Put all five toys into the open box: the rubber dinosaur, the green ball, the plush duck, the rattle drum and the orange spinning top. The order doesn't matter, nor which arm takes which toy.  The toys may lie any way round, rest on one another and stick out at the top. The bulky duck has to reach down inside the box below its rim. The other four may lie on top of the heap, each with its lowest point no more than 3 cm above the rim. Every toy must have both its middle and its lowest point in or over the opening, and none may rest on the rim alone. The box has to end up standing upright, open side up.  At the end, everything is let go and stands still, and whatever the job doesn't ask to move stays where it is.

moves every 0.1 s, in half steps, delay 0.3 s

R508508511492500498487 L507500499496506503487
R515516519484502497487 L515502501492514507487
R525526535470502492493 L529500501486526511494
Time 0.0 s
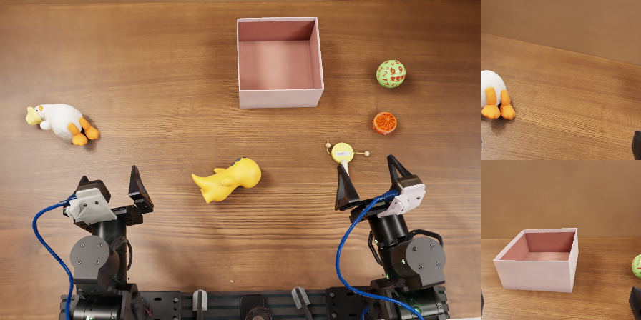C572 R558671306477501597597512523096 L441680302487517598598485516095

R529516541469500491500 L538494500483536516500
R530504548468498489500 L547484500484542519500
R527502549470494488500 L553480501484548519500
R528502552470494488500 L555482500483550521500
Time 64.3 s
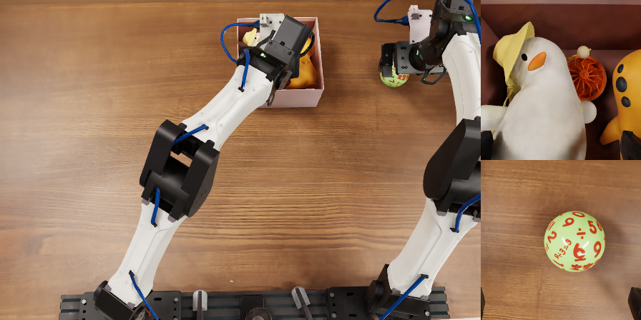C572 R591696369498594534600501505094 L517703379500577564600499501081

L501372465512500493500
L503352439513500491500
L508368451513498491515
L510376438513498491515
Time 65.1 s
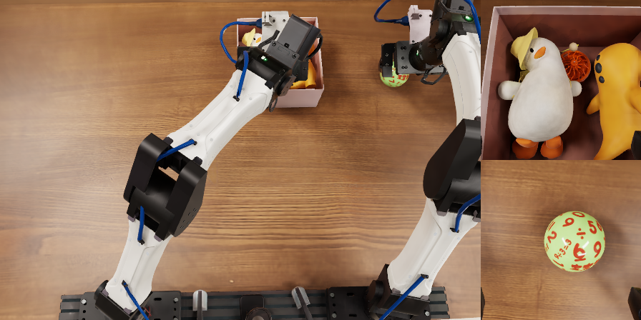C572 R591696369498594534600501505094 L517689366500577564600499500095

L496430476510496494500
L493452492509496495500
L492458494507496495500
L494456495507496495500
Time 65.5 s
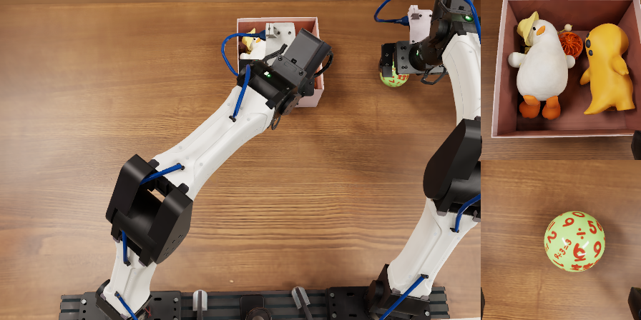C572 R591696369498594534600501505094 L519680357502576565600498500095

L494454495507498495500
L495456496507498495500
L497464496506500496500
L499482497
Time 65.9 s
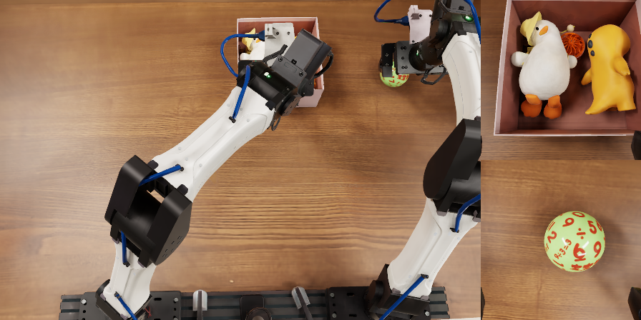C572 R591696369498594534600501505094 L518679357501575566600498501095

hold
L503506499
L503506499
L503506499
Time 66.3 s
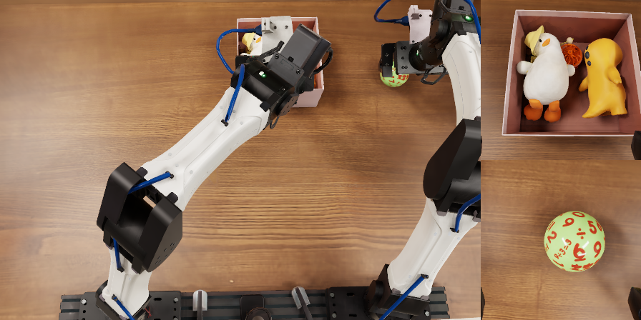C572 R591696369498594534600501505094 L517674356502573568600496502095

L502506501
L502506501
L502504501
L502504501
L502504501
L502504501
R508512511 L502504501
R516524523 L502504501
R523536531 L502504501
R522544528 L502504501
R516546523 L502504501
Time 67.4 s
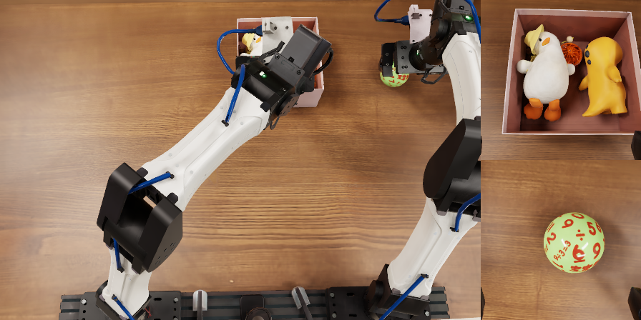C572 R592697370498594535600500504094 L518674356502573568600496501095

R508542520
R503540512
R500540509 L501504503
R498540504
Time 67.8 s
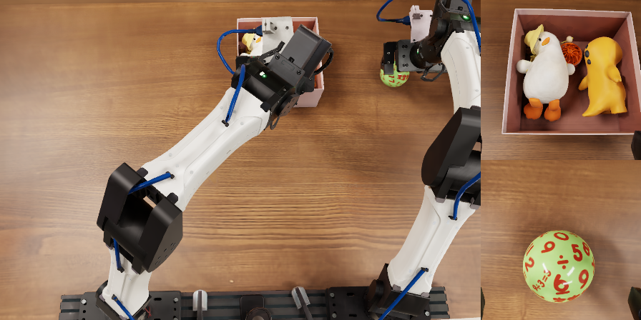C572 R596705375499594534600500503094 L518674356502573568600496501095

R495546496
R494544488493496501500
R494546486490496502500
R494544486492498503500
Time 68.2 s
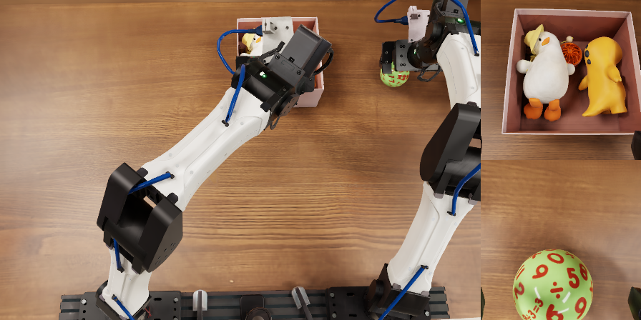C572 R597708378499593538600499504094 L518674356502573568600496501095

R493542488493498501500
R494542486492498503500
R492544485492498503500
R492540485492498503500
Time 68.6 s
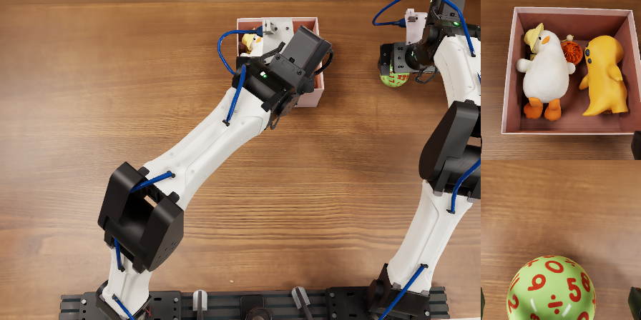C572 R597711378499593537600499504094 L518675356502574568600496501095

R493540483490498502500
R492540485492498503500
R492536485492498503500
R493532483492498503500
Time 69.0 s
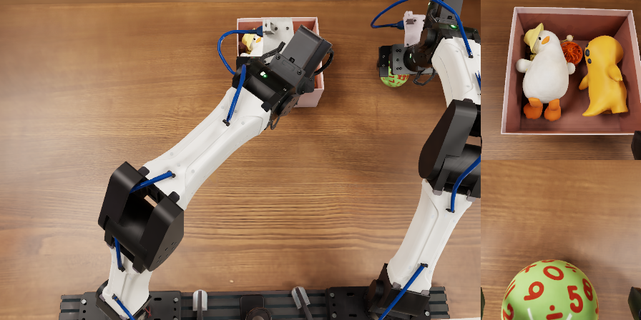C572 R597713379499593537600499504094 L518675356502574568600496501095

R491528482492498503500
R491528482492498503500
R493528483492498503500
R492526485492498503500
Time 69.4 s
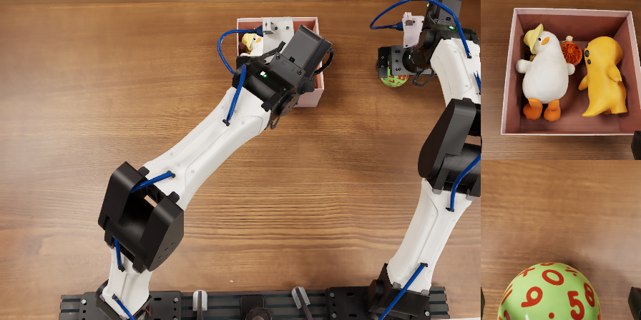C572 R597714379499593537600499504094 L518675356502573568600496501095

R493522488493498501500
R494516490
R495508493
R495502497
R496500500
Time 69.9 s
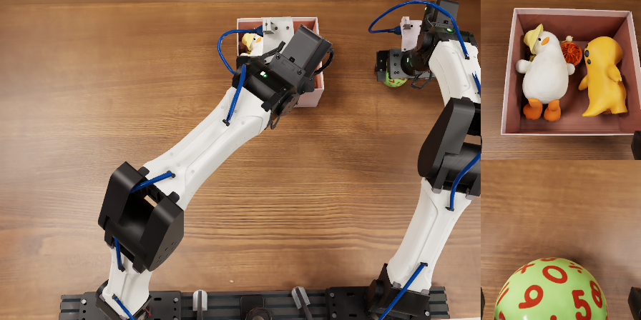C572 R596717377499594535600500504094 L518675356502573568600496501095

hold
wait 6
R502496501502500501460
R502498501502500501460
R499498502502500501460
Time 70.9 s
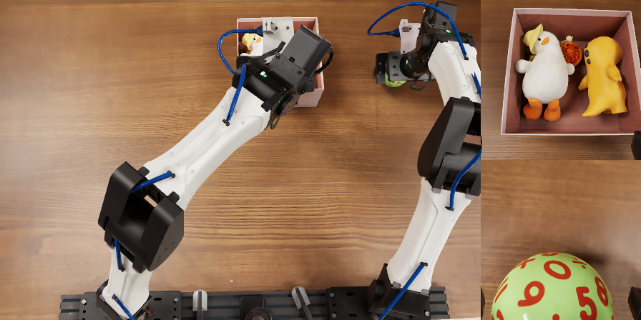C572 R596717376499594534600500504094 L518675356502573568600496501095

R499498502500500500460
R499498502500500500460
R499498502502500501460
R499498502502500501460
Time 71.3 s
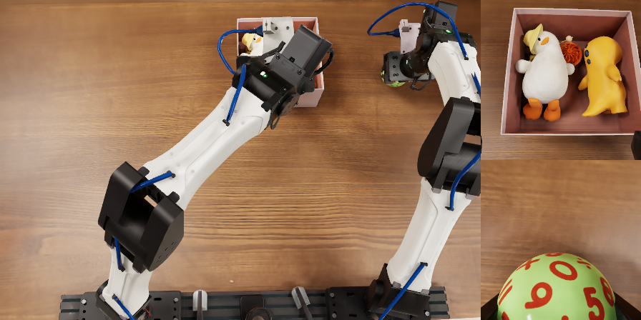C572 R596717376499594534600500504056 L518675356502574568600496501095

hold
hold
hold
hold
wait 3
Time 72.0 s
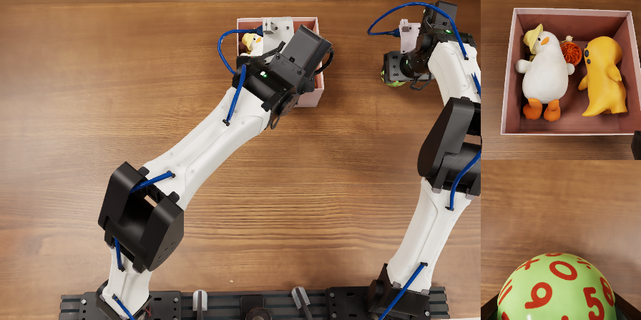C572 R596717377499594534600500504056 L518675356502574568600496501095

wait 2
R501472503505500498490 L488502479
R503448508510500498490 L476504457
R495418506512500497490 L464506441
R486390502512498497490 L462486433
R484378501515498496490 L469470440507498495500
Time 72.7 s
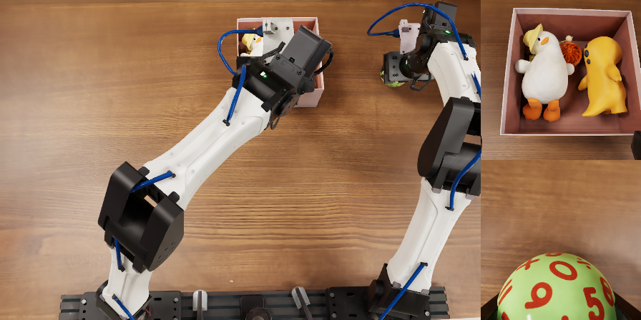C572 R596718377498594534600500505056 L517678355501575567600497501095

R463380509517496497490 L471470446507498495500
R440392509517492497490 L472480448504498495500
R425404504514492498490 L468490447504496497500
R445422503513496500490 L475488459504496495500
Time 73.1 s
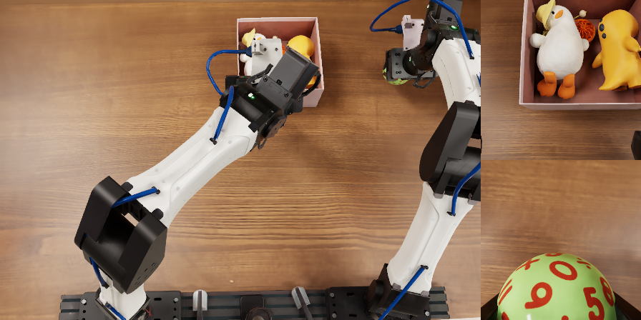C572 R594710375498594534600500505056 L512678347502575566600498500095

R446432496511498501490 L476486462506496496500
R437440492508498502490 L474486461506496496500
R427440489508496502490 L469488454505496498500
R439442493509498500490 L475484464506496496500
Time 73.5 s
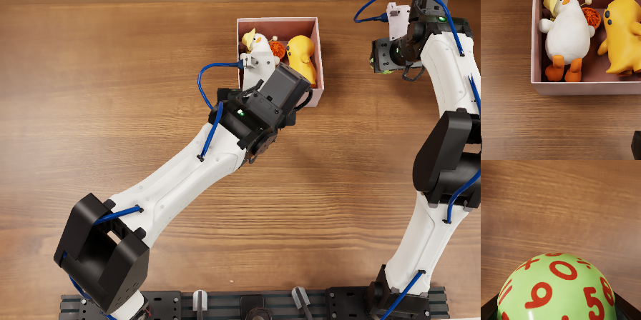C572 R582700376495592539599499513056 L509678341502575566600497500095

R439440493511498501490 L475484465506496496500
R438440490511498501490 L474488463506496496500
R432438489511498501490 L472492457505496498500
R445442494510500498490 L476490466505496498500
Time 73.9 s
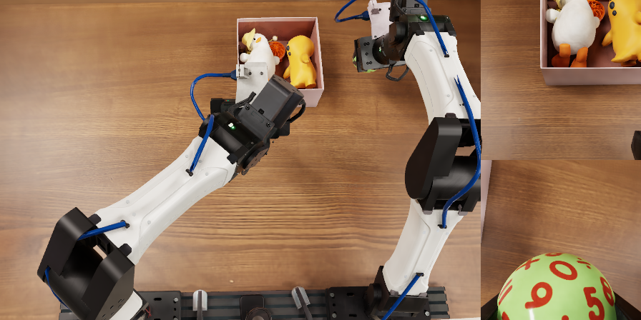C572 R571697375492591540598501518056 L506678336503575566600497499095

R443440494510500498490 L478490467505496498500
R441440494510500498490 L475492465505496498500
R432432494512498499490 L473494460505496498500
R447430499513500500490 L477492469506494496500
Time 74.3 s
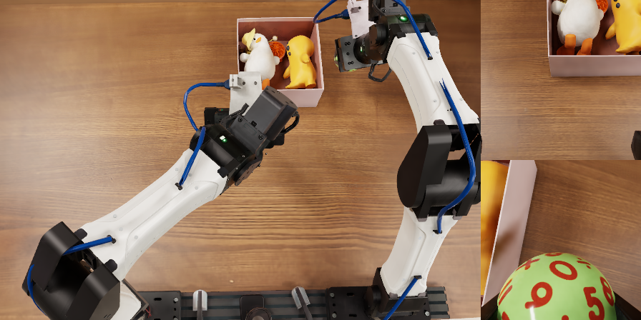C572 R559694373489591540597502523056 L503678331503575566600497499095

R448424502516500499490 L476492471506494496500
R444418506518500500490 L475494470504494497500
R433414505520500501490 L473496465504496497500
R420424504520498501490 L474496463505496498500
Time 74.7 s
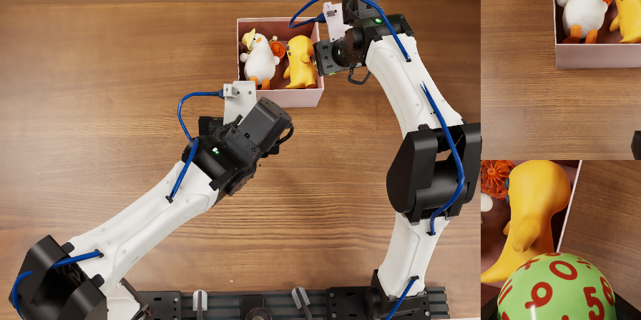C572 R548693371486591538596503528056 L501678327503575566600497499095

R419438503520498501490 L471498459
R439446506517500502490 L475498465
R463476511517504502490 L474498467503496499500
R484506515515506501490 L470500466
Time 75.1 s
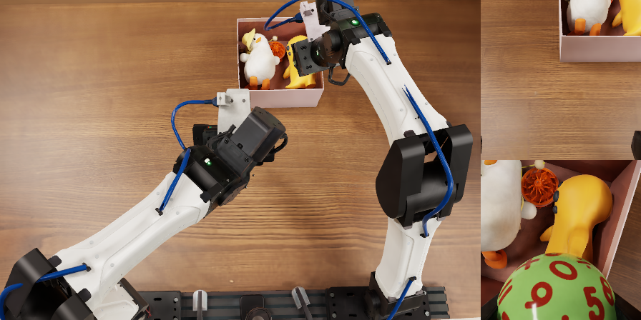C572 R534690369483590540594502534056 L499678323504574567600496499095

R500532504510508498490 L469502463
R509544495502508496490 L473502465
R507532499504508497490 L475504468
R505524503504506497490 L475504470503494499500
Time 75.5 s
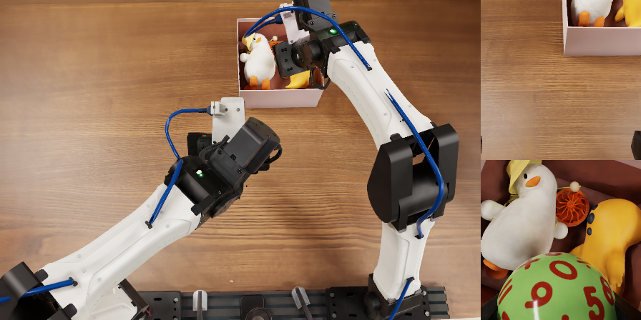C572 R528694370481587545594502535056 L496678319504574567600496499095

R505520503504506497490 L474504472502494501500
R505518503502506496490 L475504473502494501500
R505512503502506496490 L479502479
R505506503502506496490 L481504484
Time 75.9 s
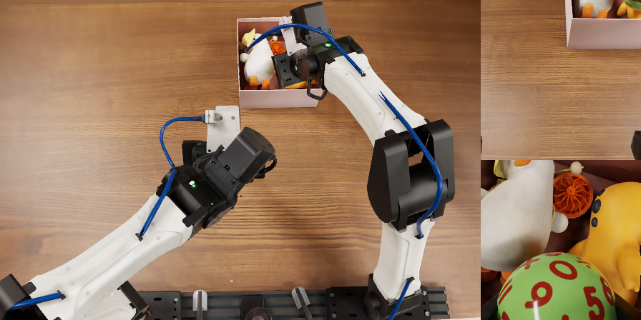C572 R528700370481587546594502535056 L495678316504574567600495499095

R505504503502506496490 L484504488
R505502503500506496490 L484504488
R505500503500506496490 L484504488
R505500503502506496490 L484504488
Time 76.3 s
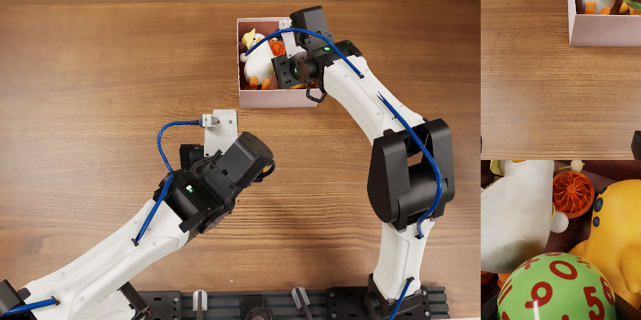C572 R529702370481587546594502535056 L494678315504574567600495499095

R505498504502504496525 L488500492
R504498502501504498525 L494500495
R501498503501502498520 L497500496
R499496502
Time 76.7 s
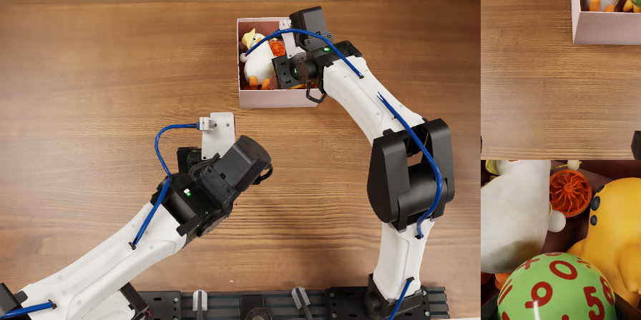C572 R529702370482587547594501534058 L493679314503574567600496500095

R499480502504500502500
R498462504507500503500
R500432500512500503500
R500406496513500504500
